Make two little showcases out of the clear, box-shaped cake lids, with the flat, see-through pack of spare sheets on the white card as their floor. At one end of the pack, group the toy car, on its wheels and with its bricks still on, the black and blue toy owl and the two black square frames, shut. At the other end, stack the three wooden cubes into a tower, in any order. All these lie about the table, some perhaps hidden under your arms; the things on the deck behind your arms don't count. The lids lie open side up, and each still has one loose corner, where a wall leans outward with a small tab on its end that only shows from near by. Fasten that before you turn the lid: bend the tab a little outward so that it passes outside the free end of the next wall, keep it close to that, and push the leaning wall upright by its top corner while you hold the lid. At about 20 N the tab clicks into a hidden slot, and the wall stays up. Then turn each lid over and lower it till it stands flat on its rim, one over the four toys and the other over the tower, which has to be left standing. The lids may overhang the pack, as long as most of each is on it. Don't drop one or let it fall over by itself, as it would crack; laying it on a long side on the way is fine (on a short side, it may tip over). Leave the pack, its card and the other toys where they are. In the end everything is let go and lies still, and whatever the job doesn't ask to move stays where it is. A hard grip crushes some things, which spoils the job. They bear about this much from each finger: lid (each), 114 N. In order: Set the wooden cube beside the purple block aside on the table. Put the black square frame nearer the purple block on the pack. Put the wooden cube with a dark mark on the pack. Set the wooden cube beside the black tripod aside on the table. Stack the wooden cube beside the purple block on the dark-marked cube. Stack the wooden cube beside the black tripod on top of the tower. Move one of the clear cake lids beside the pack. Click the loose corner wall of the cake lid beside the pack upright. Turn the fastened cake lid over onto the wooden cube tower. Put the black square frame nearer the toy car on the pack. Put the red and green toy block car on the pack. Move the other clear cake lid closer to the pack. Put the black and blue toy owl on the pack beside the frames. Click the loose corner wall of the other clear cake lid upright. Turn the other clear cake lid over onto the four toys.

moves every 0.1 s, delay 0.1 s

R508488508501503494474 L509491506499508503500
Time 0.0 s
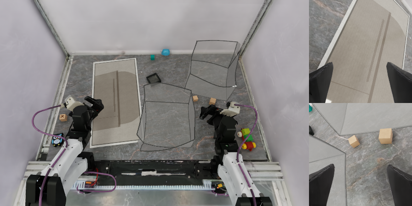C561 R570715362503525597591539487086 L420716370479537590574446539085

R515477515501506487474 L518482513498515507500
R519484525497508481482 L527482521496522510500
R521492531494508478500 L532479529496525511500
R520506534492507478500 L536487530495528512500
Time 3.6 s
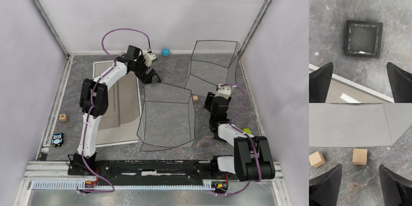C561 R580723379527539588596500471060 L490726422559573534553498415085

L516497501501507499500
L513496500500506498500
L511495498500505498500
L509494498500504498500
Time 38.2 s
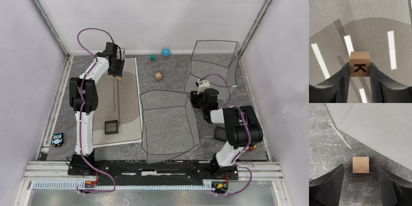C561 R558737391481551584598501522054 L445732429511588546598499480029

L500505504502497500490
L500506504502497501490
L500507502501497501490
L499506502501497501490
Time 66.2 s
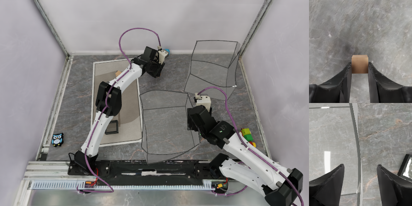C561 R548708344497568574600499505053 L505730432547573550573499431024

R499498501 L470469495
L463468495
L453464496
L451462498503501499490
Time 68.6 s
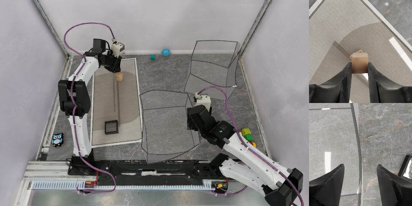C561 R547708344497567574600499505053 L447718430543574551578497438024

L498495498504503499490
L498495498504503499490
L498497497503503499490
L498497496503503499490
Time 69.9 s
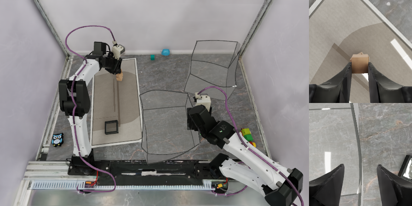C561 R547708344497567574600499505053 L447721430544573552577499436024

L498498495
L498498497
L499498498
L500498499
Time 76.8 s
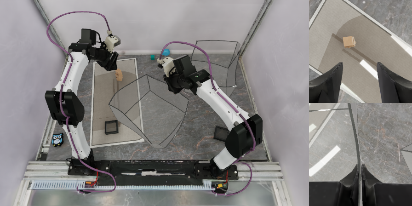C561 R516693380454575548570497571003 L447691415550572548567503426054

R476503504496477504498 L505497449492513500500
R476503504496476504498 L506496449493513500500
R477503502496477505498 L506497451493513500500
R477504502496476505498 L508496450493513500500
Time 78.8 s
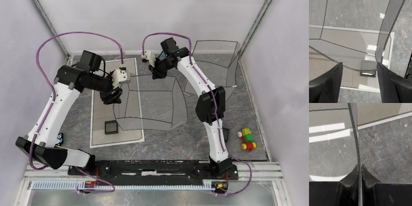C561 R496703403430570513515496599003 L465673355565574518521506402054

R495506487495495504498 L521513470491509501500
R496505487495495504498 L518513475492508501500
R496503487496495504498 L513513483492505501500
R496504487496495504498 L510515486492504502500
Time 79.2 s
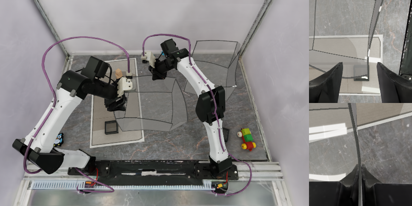C561 R496705403429570512515497599003 L471673347567574511511505401054

R496504487496495504498 L509516488493503502500
R497502487496496504498 L509517488493504502500
R497502487496496504498 L509517489493503502500
R497502486496496503498 L508516491494503502500
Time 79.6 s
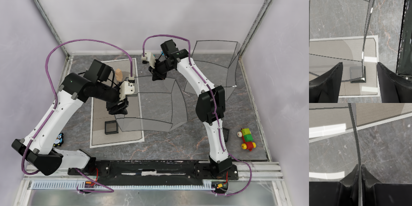C561 R496706403429569512514497599003 L472675343567574508507503400054

R497501485495496503498 L508516491494503502500
R497501485495496503498 L508516490494503502500
R498501485495496503498 L506514492494502502500
R498501485495496503498 L505513495494501502500
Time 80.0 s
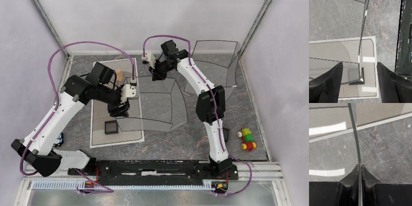C561 R496707403429569512514498599003 L474676341567574505505503400054

R497501485496496503498 L504512497494501502500
R497501485495496503498 L504512497494501503500
R497501485495496502498 L503512497494501503500
R497500485496496502498 L503512497494501503500
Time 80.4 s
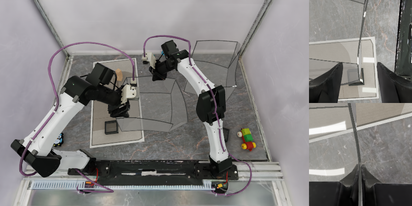C561 R496707403428569512514498599003 L474676341568574505505503400054

R497500486496496502498 L503512498494501503500
R499500488496497501498 L502511498495500503500
R499499491496498501498 L501508498496500502500
R499499493497500500498 L499503497
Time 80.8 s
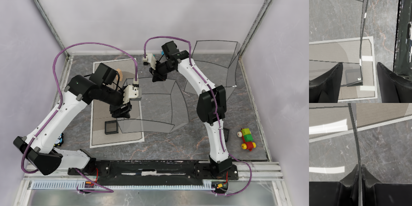C561 R496707401427568509511499599003 L475679341566575502504499400054

R499499496 L499500498
R499499498 L499500498
R499499498
R499499498
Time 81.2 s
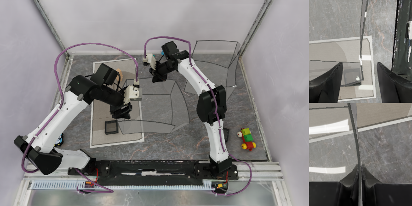C561 R496707400427568508511500599003 L475679340566576501504498400054

R499499498
hold
hold
hold
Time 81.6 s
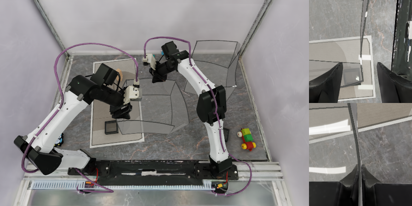C561 R496707400427568507511502599003 L475679340565576501504498400054

hold
R501499502
R501499503
R501499503
R501499503 L502512504503500498500
R501499503 L504525507505500497500
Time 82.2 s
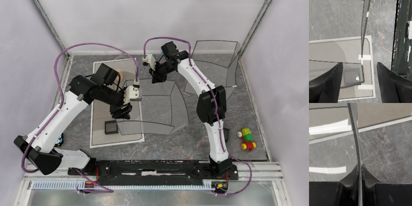C561 R496707399427568507511502599003 L475680340565576501504498400054

R501499503 L503537506504500497500
R501499502 L503536507505500497500
R501499502 L505522510506500496500
R500499502 L505518510506499496500
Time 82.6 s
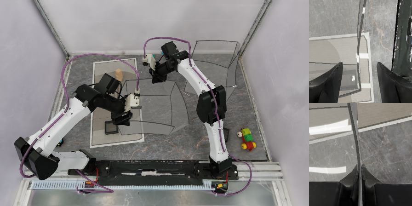C561 R496707399427568507511502599003 L473695338564577499504495400054

R500500502 L505515511506499496500
R500499502 L504517509505499497500
R500499502 L504511509504499497500
R500499502 L504508509504500497500
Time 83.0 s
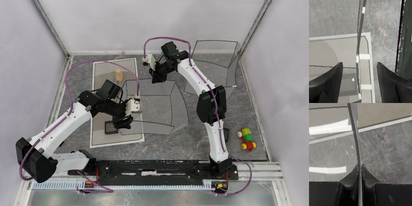C561 R496707399427568507511502599003 L473701338564577499504496400054

R500499502 L503505508504499497500
R500499502 L502507507503500498500
R500499502 L502506506503500498500
R500499502 L503505506503500498500
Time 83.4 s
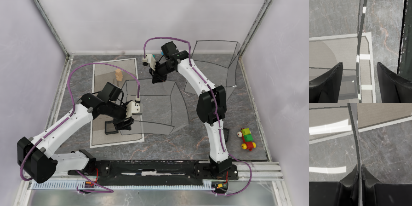C561 R496707399427568507511502599003 L473704338564577500504496400054

R500499502 L503505506503500498500
R500499502 L502505506503500498500
R500499502 L502503506503500498500
R500499502 L502500506503500498500
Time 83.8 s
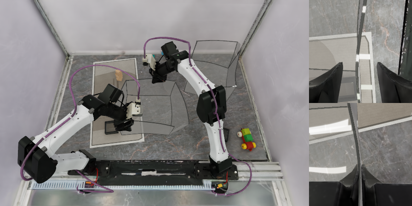C561 R496707399427568507511502599003 L473707337564577499504495400054

R500499502 L503498506504500498500
L503497507504500498500
L502497506503500498500
L502497507503500498500
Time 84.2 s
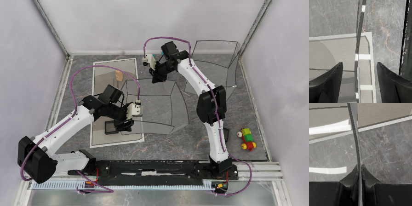C561 R496707399427568508512502599003 L473707337564577499504496400054

L502497506503500498500
L502497505503500498500
L501498504
L500499502
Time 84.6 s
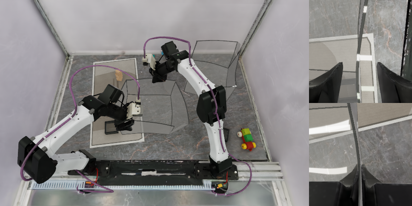C561 R496707400428568508512501599003 L474707338565576501504497400054

L500500501
hold
hold
hold
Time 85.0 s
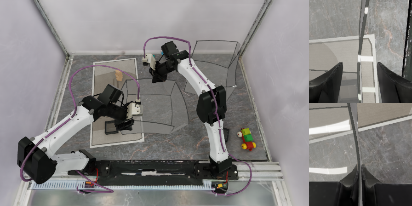C561 R496707400427568508512501599003 L474707339566575502504498400054

R501502497498499500536 L499500500499500500460
R502503495497499500536 L499500500499500500460
R504499491494499499529 L500500500499500500460
R505496486492499497500 L500500499500501500484
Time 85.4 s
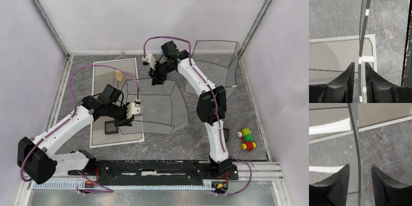C561 R496706399427568508512501599037 L474707339566575502505498400012

R502482491495499498500 L501500499500501500491
R499475496497499500500
R499486498497499499500
R502490497498498500500
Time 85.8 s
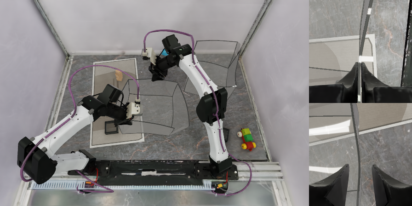C561 R496694400426567510512498599037 L474707339566575502505498400002

R504492496500497501500
R513498485499497500500
R521500475498497500500
R530500465497498499500
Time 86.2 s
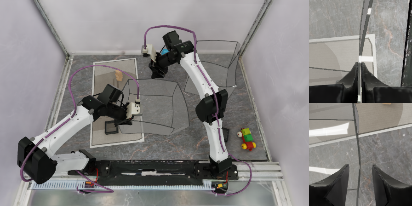C561 R496691397426566508509498600037 L474707339566575502505498400002

R523491477
R522488479503498503500
R522495478502498503500
R528506469
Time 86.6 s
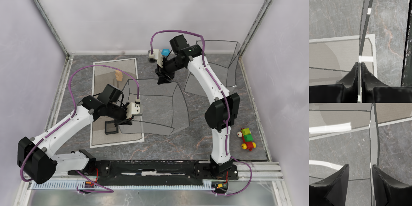C561 R504688388426567506508500600037 L474707339566575502505498400002

R523505476
R522500476501498502500
R523499475501497502500
R528504468499497501500
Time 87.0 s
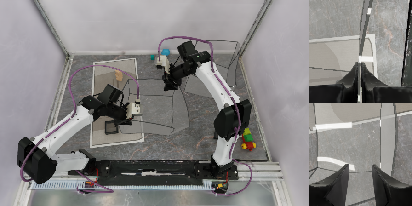C561 R511688379426567505507500600037 L474707339566575502505498400002

R523505475
R523504471498498501500
R524506468497498501500
R530509461495498501500
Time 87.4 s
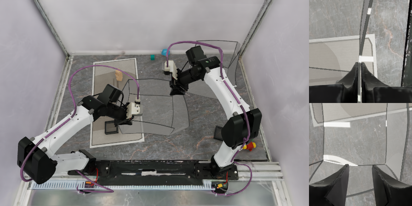C561 R518687371425566505506498600037 L474707339566575502505498400002

R524507469496499500500
R523505469496499501500
R524507466496499501500
R529511461494500500500
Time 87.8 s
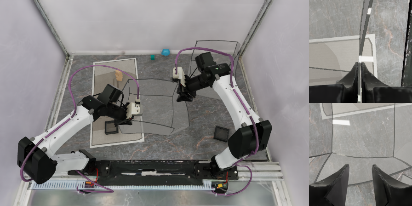C561 R525686362424565506506498600037 L474707339566575502504498400002

R532509458495500500500
R531506457496500501500
R529508458495500502500
R527510461495501502500
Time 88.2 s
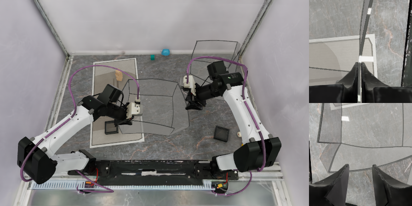C561 R534686352424565508508497600037 L474707339566575502504498400002

R522510466495501502500
R518511470495500501500
R513510475494500502500
R505514479493498502500
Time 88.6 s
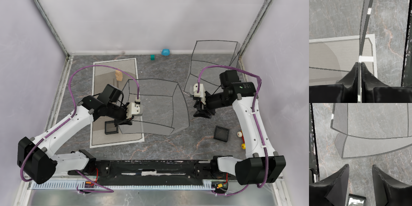C561 R542685344424564512511494599037 L474707339566575502504498400002

R499517482492496502500
R495518484492495501500
R494517486493495501500
R494516487493496501500
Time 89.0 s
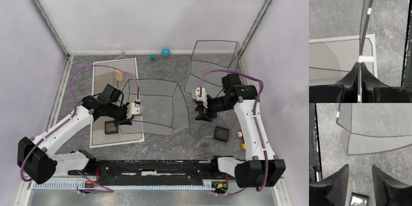C561 R543687341424564510509495599037 L474707339566575502504498400002

R494516487494496501500
R494515488494496502500
R495513490495497502500
R496510493495498502500
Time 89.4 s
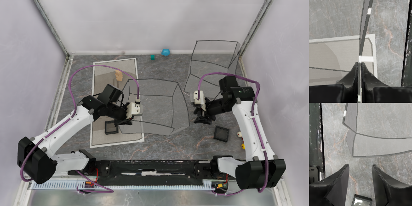C561 R541690338424565506506497600037 L474707339566575502504498400002

R497509494495498501500
R497508495495498501500
R498508495495499501500
R498508495495499501500
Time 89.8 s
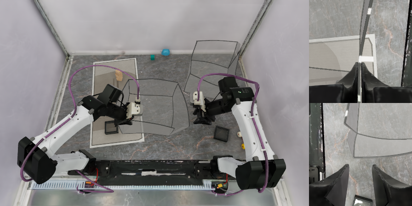C561 R541690338424564505505497600037 L474707339566575502504498400002

R498508495495499501500
R498506497496499501500
R499504498
hold
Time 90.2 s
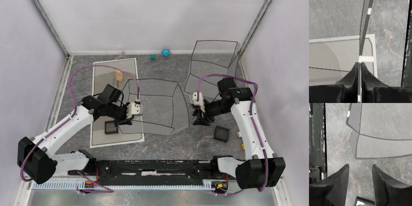C561 R541692337423564503504500600037 L474707339566575502504498400002

hold
hold
hold
R493512494500503494500
R486524489499505489500
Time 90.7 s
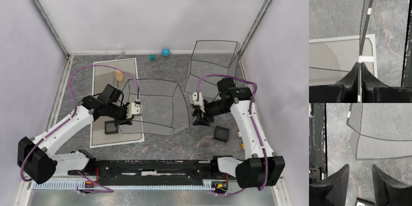C561 R540692337423564502503501600037 L474707339566575502504498400002

R483528488500506486500
R483528501503509488500
R482528515504511492500
R486525518504511495500
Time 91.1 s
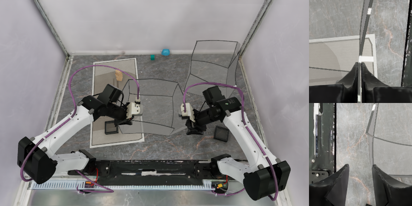C561 R532702329429570496500506600037 L474707339566575502504498400002

R489517517505510496500
R496514507505508496500
R501516496503507494500
R506516487501507493500
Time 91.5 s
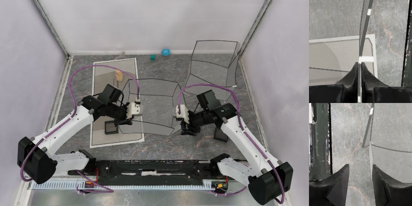C561 R527702330426567503503499600037 L474707339566575501504498400002

R509518480498507491500
R512518480495508491500
R513517483493508491500
R518509491493508491500
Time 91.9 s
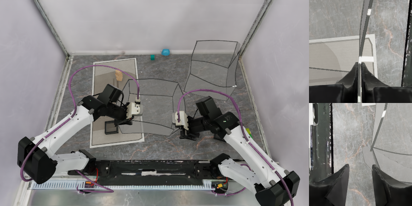C561 R527702325426567505502494600037 L474707339566575501504498400002

R521500495494507492500
R528489499495506493500
R532477503497505494500
R533475511502505503500
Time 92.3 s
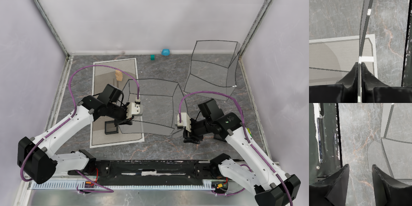C561 R532703322430572504508503600037 L474707339566575501504498400002

R533481512503504511500
R531500514503504516500
R525510516504503519500
R512521515506501521500
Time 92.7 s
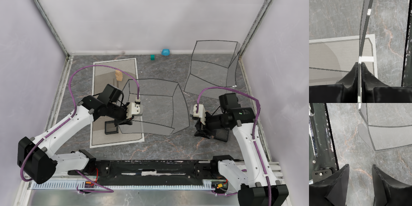C561 R544699328426566514520503598037 L474707339566575501504498400002

R504528516507502521500
R492526514509502517500
R484521517512503513500
R478508518512503508500
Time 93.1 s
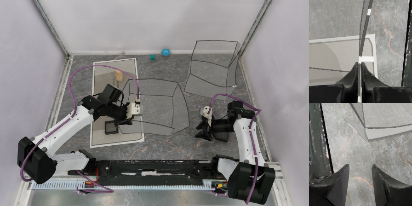C561 R546710330415551516524509597037 L474707339566575501504498400002

R475497517510503505500
R473484517507503503500
R473480517504504502500
R475483516500506501500
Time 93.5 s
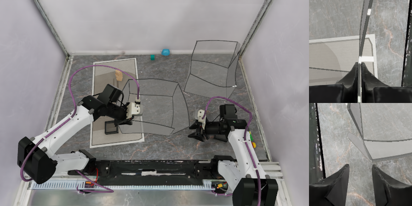C561 R537711331412545518520501598037 L474707339566575502504498400002

R480488516499508499500
R488492516500509498500
R492493518501510498500
R494494519501511499500
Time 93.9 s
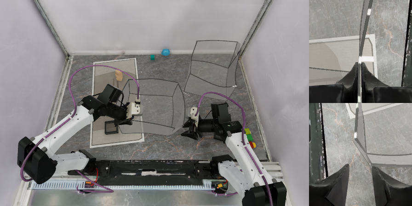C561 R530708331411544516519504598037 L474707339566575502504498400002

R496495517502510499500
R497495516502513499500
R499494515502517500500
R500494515502520501500
